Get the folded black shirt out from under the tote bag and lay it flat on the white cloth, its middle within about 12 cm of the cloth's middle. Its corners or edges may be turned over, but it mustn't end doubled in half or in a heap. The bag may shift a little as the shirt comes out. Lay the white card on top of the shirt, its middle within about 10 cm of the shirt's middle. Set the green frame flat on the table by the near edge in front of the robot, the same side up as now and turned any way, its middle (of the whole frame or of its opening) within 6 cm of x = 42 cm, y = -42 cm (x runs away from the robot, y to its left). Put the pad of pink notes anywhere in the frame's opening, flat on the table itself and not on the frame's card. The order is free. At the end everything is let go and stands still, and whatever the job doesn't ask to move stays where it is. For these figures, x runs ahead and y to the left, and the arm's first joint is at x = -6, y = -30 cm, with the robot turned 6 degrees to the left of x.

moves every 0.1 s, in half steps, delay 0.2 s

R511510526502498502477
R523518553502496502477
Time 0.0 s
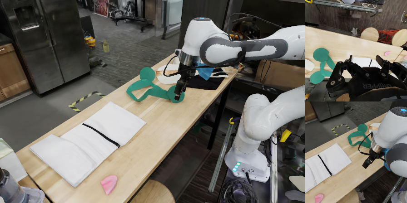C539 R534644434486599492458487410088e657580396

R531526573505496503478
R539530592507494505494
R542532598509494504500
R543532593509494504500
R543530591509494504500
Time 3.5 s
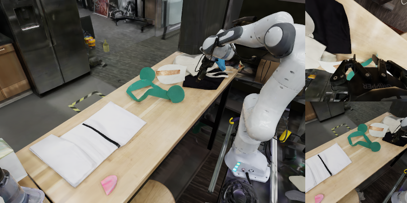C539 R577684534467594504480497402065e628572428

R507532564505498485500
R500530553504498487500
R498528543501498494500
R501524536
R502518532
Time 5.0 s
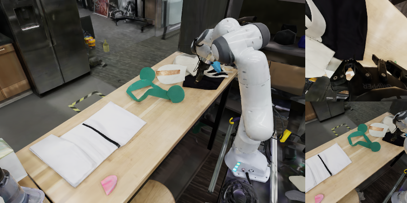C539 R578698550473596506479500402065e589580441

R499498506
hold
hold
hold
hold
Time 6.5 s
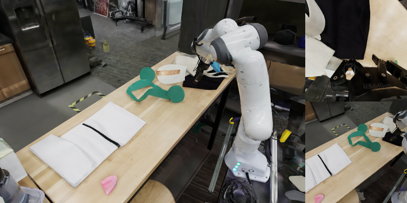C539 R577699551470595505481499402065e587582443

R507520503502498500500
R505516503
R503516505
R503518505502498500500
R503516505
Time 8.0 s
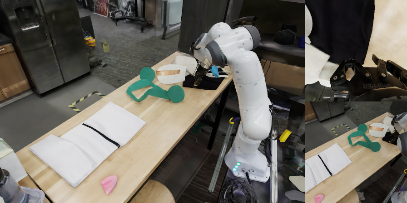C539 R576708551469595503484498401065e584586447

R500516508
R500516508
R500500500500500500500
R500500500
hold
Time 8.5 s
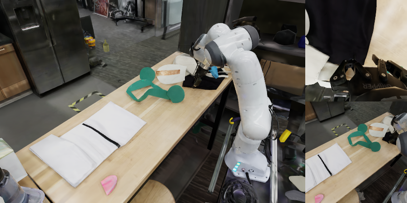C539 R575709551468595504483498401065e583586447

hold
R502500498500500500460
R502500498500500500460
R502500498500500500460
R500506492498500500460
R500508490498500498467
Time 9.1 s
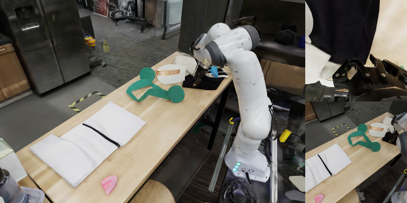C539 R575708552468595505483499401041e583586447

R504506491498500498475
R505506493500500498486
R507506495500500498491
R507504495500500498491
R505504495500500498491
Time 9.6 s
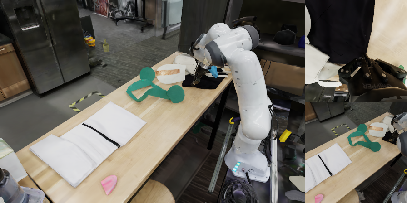C539 R575708552468595504484498401009e584586447

R505504495
R505504495
R505504495
R505504495
R505502495
R505502495
R505502495
R505502495
R505502495
R505502495
R505502495
R505502495
R505500464
R506496436
R504494407
R501484384
R495474371
R489464372495502505491
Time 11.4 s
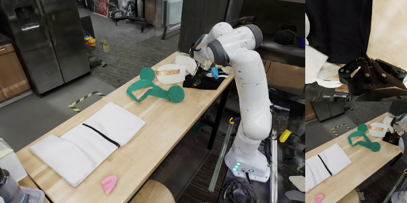C539 R576708548470595506484501401009e587583444

R482432391496498509491
R477428423496498513491
R470396441498494519491
R472370461498492521491
R475346474500490518491
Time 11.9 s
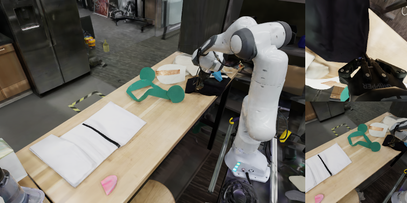C539 R577703530477597503486500401009e607573433

R476328482500490518491
R483320487499490515491
R490320492500490510491
R495324495499490506491
R497328496498490502491
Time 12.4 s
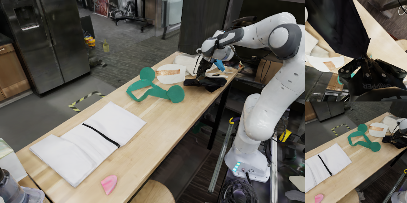C539 R573680525470595501495499400009e634572424

R497332496498490500491
R499332496498490498491
R501332496498490498491
R501332496498494498491
R502332498
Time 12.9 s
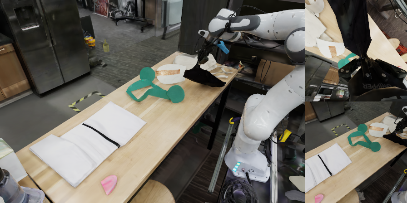C539 R571652524467594498504499400009e643573418

R499332496500500500491
R497332495
R495330493498502502491
R492328491
R488328490497502505491
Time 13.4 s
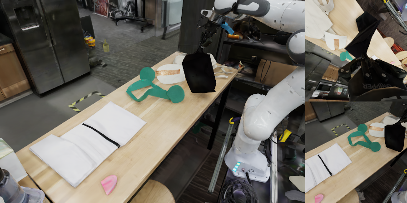C539 R571625524468595498507500400009e643573417

R482330491497504505491
R461336487497504505491
R444342483497502505491
R415360472
R395376462496502503491
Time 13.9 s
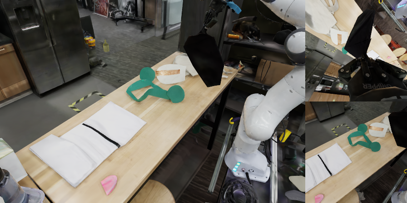C539 R570597521465594499507502400009e640572419

R385406458
R387432455
R395450456496502503491
R401462454497500505491
R405470452495500507491
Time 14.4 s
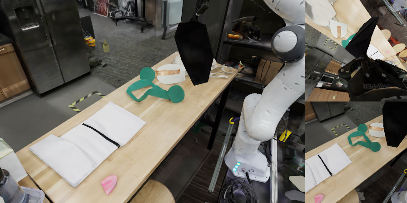C539 R553581515465594500507502400009e630571423

R403472452497502507491
R401476452498502509491
R399478453498502509491
R399482453495502507491
R396486451495502507491
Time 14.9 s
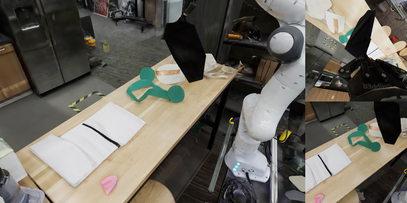C539 R537579508465594500507503400009e625570423

R396486451495500507491
R395484452496500509491
R396482451496502509491
R397480453496502509491
R399480453495502507491
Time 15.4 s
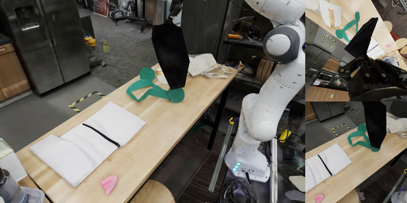C539 R520579500463593500507503400009e620570423

R399478453497502507491
R397480453497502507491
R395480452497502507491
R396486449495502507491
R396494449495502507491
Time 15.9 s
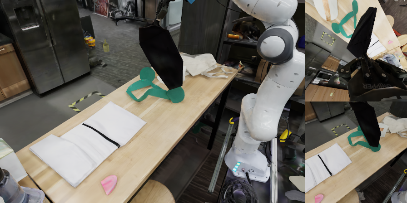C539 R504580492462593501507504400009e613570423

R400498451495502507491
R406510449497500507491
R410518447495500507491
R416526445495502505491
R426540445495502505491
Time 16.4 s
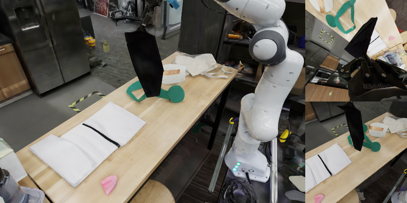C539 R488584485461592501507504400009e606571423

R434550446495502505491
R440556447495502503491
R446558445
R448558445
R449556447
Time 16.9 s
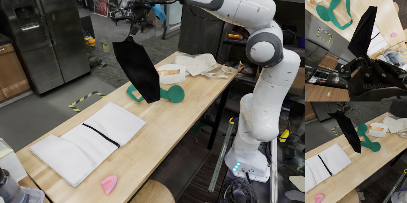C539 R475594476460592500507503400009e602571422

R448554445
R446550442
R446544442
R444536436
R442530434
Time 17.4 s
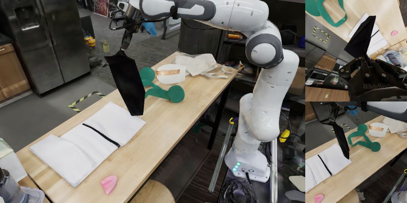C539 R465607467460592499507502400009e600571420

R444526432
R444530432
R442534432
R442534434
R442538436
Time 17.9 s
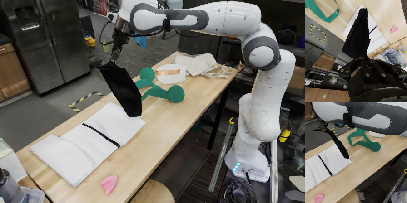C539 R454613453459591498508501400009e595572418

R444542436
R445544440
R447550439
R449554441
R450556445
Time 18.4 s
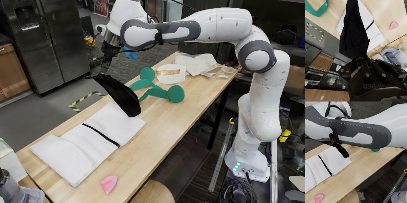C539 R445622440459591498508501400009e589574416

R452558444
R454558444
R454558444
R453556440
R451550436
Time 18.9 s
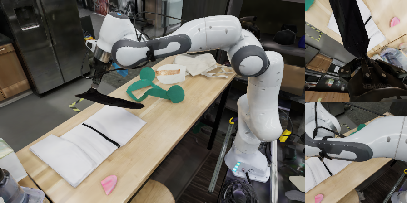C539 R436633429459591498508501400009e582577414

R451546438
R450550445
R449552447
R445552450
R443556450
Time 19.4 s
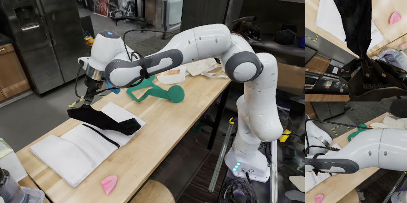C539 R430646416460592498508501400009e575581411

R444558452
R444560454
R446562456502504500491
R449566457502502498491
R449566459502502498491
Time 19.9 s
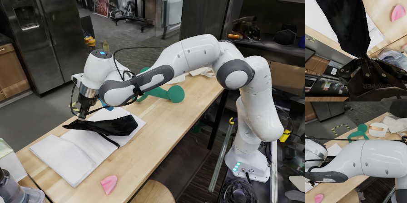C539 R424659407460592498507501400009e568586408

R450568463501504496491
R450572465
R452572465501504496491
R452576465
R455576466500502498491
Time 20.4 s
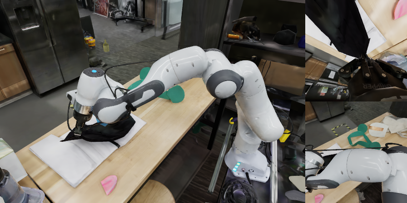C539 R419675399464593497507500400009e560594405

R455572468500502498491
R460550475
R463540479
R465530480500504500491
R469526480
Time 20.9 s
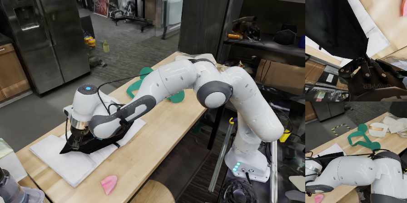C539 R415690394467594497508499400009e552602403

R471524479
R474520481500504498491
R476516482
R478514482
R480514484
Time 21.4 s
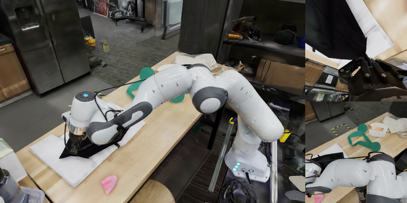C539 R412696392468595497507499400009e549607402

R482512483
R482512483
R484506483
R485502485
R487498486
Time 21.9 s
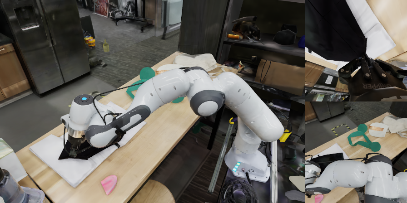C539 R411700392468595497507499400009e547610402

R487496488
R487496488
R487496488
R490498490
R495500493
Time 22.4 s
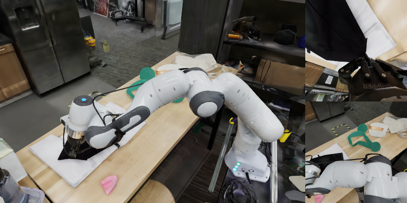C539 R410700391468595496507499400009e547611402

hold
hold
R501500506
R502498508
R503498505
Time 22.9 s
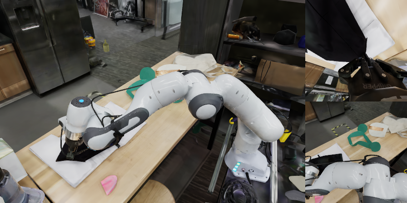C539 R409700389468595496506498400009e546613401

R503500505
R503500504
R503500504
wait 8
R504500499500498498531
R504500499500498498531
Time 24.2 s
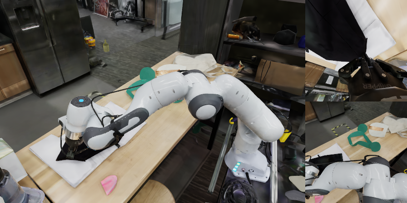C539 R409700390468595497506499400009e546613401

R502500500500498500531
R500498500498498500520
R500498500498498500507
hold
hold
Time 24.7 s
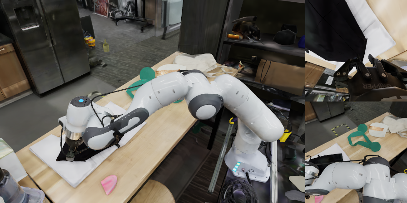C539 R409700390469595497506499400040e546613401

hold
hold
R499498496
R501498494
R501498494
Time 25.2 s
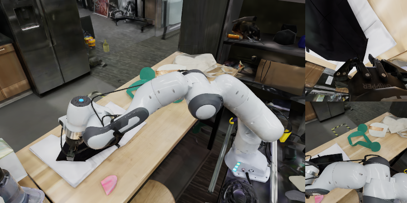C539 R409700390469595497506499400040e546613401

R516460507
R530422518
R553398542496504501500
R577390560494508501500
R591414569490510502500
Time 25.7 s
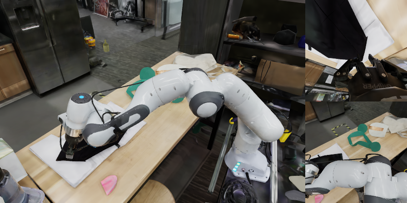C539 R409694391467594496506498400040e548609402

R598444572488512502500
R591468568487512505500
R586482564487512505500
R582486563485512507500
R578484562485512507500
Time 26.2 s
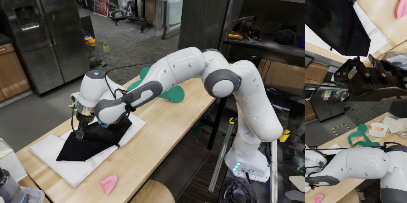C539 R422679404465593494501494400040e560593408

R576480564485514507500
R576476566485514507500
R572474565485514509500
R572474565487514509500
R573474567487514509500
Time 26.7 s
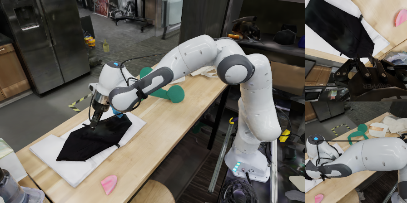C539 R434676417461592490494487401040e572583413

R570476566487514509500
R571478568485514509500
R571478569485516509500
R569480570487516509500
R569480572487516509500
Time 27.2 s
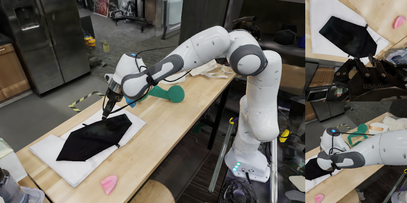C539 R446672429457589486488480403040e583577416

R569480572487516509500
R567480572488516511500
R568482574488516511500
R570484576488516511500
R570484576487516509500
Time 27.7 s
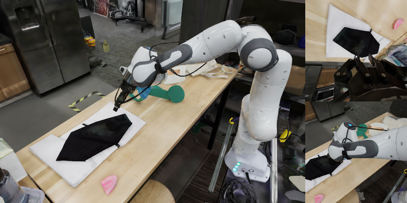C539 R458669442453586483482472406040e593573418

R570486576487516509500
R570486574485516509500
R569486570485516509500
R569486572483514507500
R571488571483514507500
